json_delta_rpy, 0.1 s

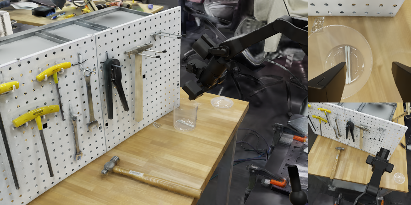R 506 -71 122, 50 -8 -86, -15 -99 1, 45. Camera 13 972 731, 47 -73 -49, -84 -54 0

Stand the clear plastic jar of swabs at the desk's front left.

{"arm": {"position": {"x": 2.7, "y": -1.3, "z": -9.8}, "rotation": {"roll": 0.0, "pitch": -0.3, "yaw": 0.1}, "grip": 0.54}}
